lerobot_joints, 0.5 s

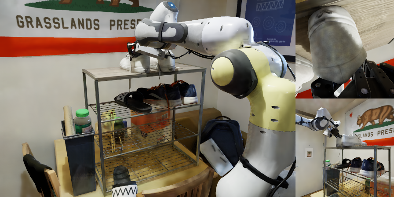R joints -15 4 22 -88 8 141 11, 738 89 694, 74 19 -65, 3 95 32, 10. Camera -314 474 818, 88 -39 -29, -41 -91 0
{"j1.pos": -15.3, "j2.pos": 3.8, "j3.pos": 21.6, "j4.pos": -88.0, "j5.pos": 8.2, "j6.pos": 140.6, "j7.pos": 10.6, "grip.pos": 11}

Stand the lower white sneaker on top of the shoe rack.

{"j1.pos": -16.4, "j2.pos": 0.3, "j3.pos": 21.5, "j4.pos": -87.5, "j5.pos": 9.9, "j6.pos": 136.7, "j7.pos": 10.0, "grip.pos": 35}
